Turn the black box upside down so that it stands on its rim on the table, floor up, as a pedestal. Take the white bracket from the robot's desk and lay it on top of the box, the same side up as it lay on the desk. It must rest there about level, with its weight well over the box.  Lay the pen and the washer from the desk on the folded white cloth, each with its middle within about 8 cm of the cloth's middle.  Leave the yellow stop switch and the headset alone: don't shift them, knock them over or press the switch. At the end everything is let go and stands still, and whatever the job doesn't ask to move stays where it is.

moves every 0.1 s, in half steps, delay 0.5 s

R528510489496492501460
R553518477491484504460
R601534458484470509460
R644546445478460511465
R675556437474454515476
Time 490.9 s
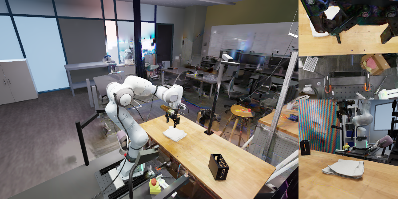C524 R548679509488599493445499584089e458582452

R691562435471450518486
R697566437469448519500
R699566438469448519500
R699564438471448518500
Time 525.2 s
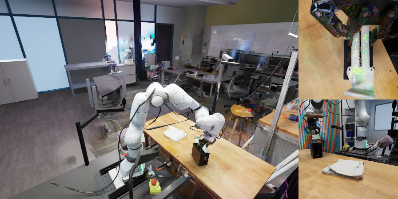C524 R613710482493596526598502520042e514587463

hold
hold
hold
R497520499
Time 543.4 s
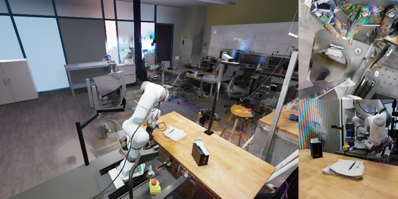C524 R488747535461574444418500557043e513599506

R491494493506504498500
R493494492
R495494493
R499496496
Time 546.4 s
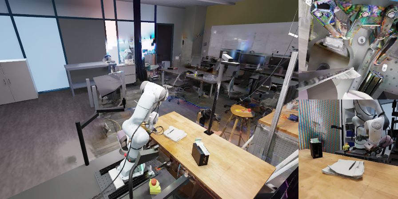C524 R483752529459575448420498560043e512598505

R511516489497496493500
R509516490497496493500
R510516492499496492500
R509514494499496492500
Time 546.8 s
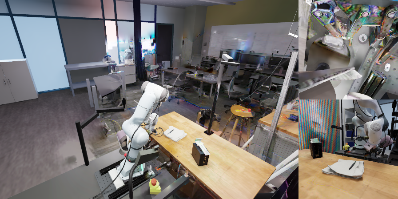C524 R482754528458575448420497560043e514599506

R509512494499496492500
R509512494499496492500
R509512494499496492500
R509512494499496492500
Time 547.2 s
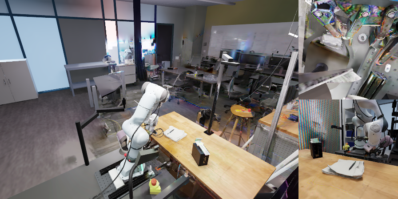C524 R482755528458574448420497560043e514600506

R509512494499496492500
R509512494499496492500
R509512494499496492500
R509512494499496492500
R509512494499498492500
R509512494499498492500
R509512494499498492500
R509512494499498492500
R509510494499498492500
R509508494499498492500
R509508494499498492460
R509508494499498492460
R509508494499498492460
R508508493500496494471
R509510490497498493477
R509510490497498493477
R509510490497498493477
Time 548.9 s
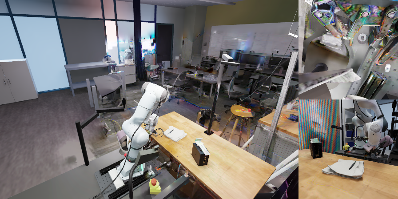C524 R482755528458575448420497560030e514600506

R509510490497498493490
R509510490497498493490
R509510490497498493490
R509510490497498493490
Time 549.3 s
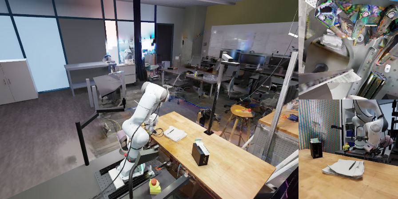C524 R482755528458575448420497560023e514599506

R510492494497498493490
R511474496497498493490
R516454502497498493490
R521434509497498493490
R521428509498498494490
R518432508
R513448501
R507464495
R503474492
R500478489
R500480489
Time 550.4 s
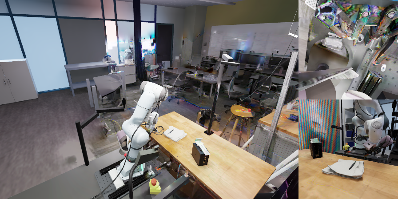C524 R484750530460575448420499560023e511597504

R500480489
R502482493
R502486495
R500490496
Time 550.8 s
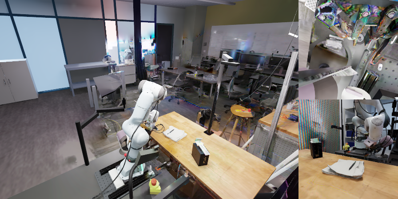C524 R485747531461576448420500560023e509595502

R500496496
R499500496
R499502496
hold
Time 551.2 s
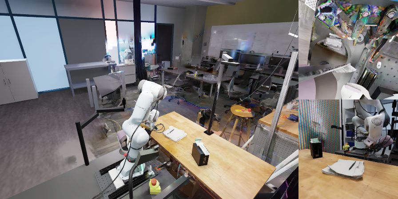C524 R485745531461575447420500559023e508594501

hold
hold
R501502502
R501502502
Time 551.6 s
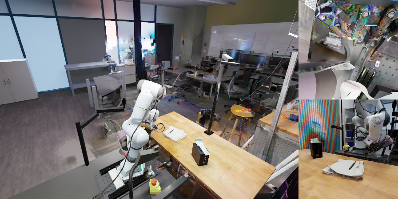C524 R485744530461575447419500559023e507593501

R501502502
R501502502
R499502503
R521490515
R545476527503500497490
R586454550505502496490
R619436562504502494490
R647436573506504493490
R663442575507502491490
R671462572508502488490
R673480571508504488490
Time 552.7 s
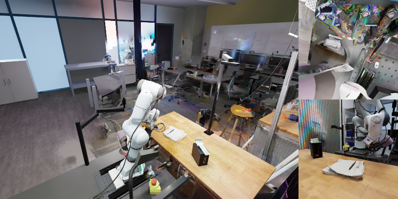C524 R489742533461577449420499560023e507592499

R673496571508504488490
R673508571508504488490
R673516573507504491490
R674520575507504491490
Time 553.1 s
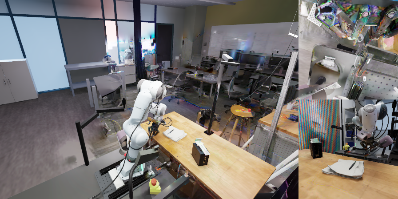C524 R511733544463582456422499563023e508592497

R669528573507504491490
R661534569505504491490
R634550556502502493490
R609564547
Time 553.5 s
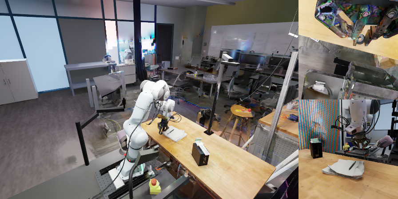C524 R536730554468588464424499565023e514595497

R579574535
R558576527494498500490
R539568517493498498490
R528556510493498498490
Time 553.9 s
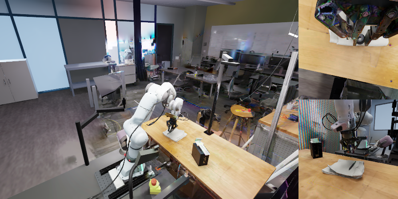C524 R559731564471592472427498568023e523602501

R520540507492496497515
R517526506494496496515
R517518504493496494515
R518514502493496494508
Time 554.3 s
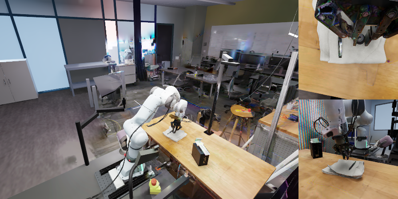C524 R567740568470592473428497569023e529611504

R517516500493496494500
R516516498493496494500
R511516500494498496500
R507512502
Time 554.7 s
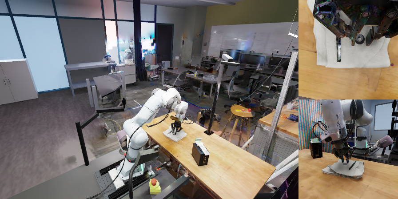C524 R568743569470591473428496569039e531614506

R503506501
hold
R499496498
R499496498
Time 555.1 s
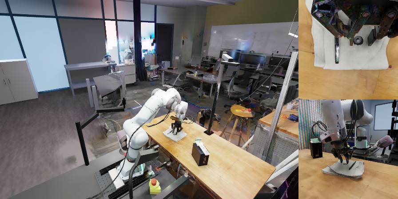C524 R569744569472592472426498568039e531615506

R499496498
R497496499
hold
hold
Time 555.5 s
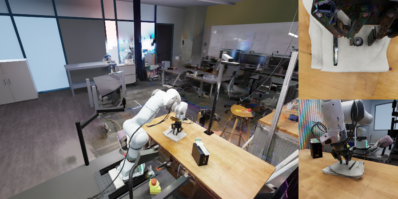C524 R570745569472591470426500567039e531616508

hold
hold
hold
hold
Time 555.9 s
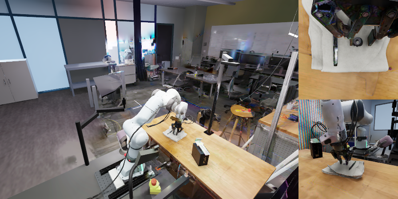C524 R570745569472591470427500568039e531616508

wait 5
R499476496
R499456496
R496420495
R491392495
R483384490503500501540
R475388486503502503540
R472416483504502505540
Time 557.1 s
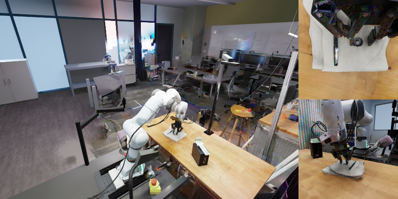C524 R570743569473591470427501568038e530615507

R474442484504502505537
R480472488504500505528
R486492491505500507518
R488504496505500507508
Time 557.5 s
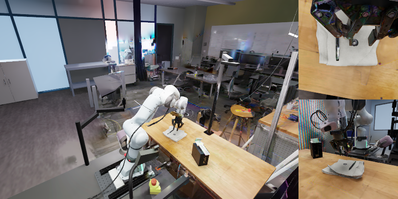C524 R570729569474591468426503567046e527609505

R490506497505500507500
R492506501505500507500
R493504503505500507500
R494502502504500505500
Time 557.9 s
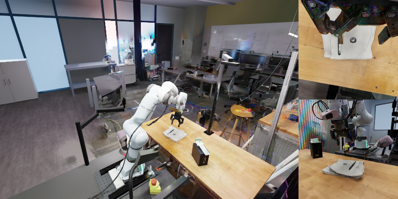C524 R568718567475592468426504568089e523603502

R499502503
hold
hold
hold
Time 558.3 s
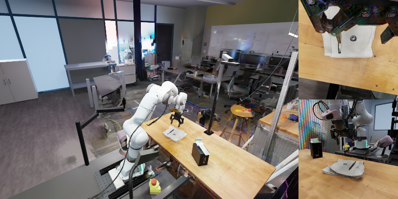C524 R567719567474591469427502568089e522602501

hold
hold
hold
hold
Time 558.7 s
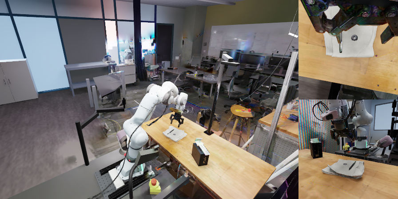C524 R567719567472591469427500568089e523602501

hold
hold
hold
hold
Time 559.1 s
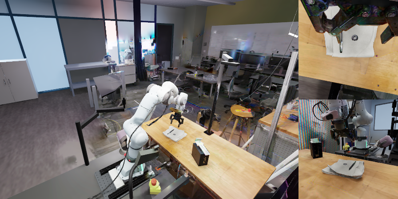C524 R567719567472591470427500568089e523602501

hold
hold
hold
hold
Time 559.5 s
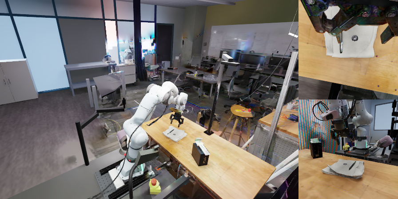C524 R567719567472591470427500568089e523602501

hold
hold
hold
hold
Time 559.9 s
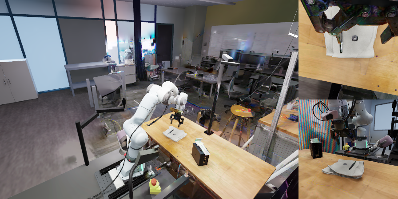C524 R567719567472591470427500568089e523602501

done
